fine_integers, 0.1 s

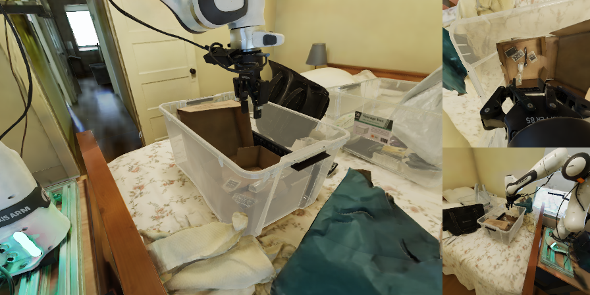R 598 -73 312, 3 -10 -99, 8 99 -10, 61. Camera 225 -540 542, 43 75 -50, 86 -51 -3
59762,-7285,31200,1205,31018,-1552,6093

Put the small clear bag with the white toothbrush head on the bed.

64295,-7078,24218,2055,30685,-1592,6115
